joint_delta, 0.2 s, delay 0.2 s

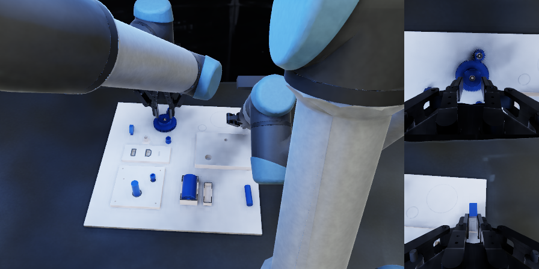R joints -185 -70 141 -194 -90 0, 504 -162 51, 54 -5 -84, -9 -100 0, 11. L joints -212 -65 105 -131 -91 -25, 562 50 59, 0 -1 -100, -13 -99 1, 28. Camera -101 42 717, 65 -9 -75, -12 -99 2

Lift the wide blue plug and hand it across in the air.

R480508501483610370489 L500500500500500500501
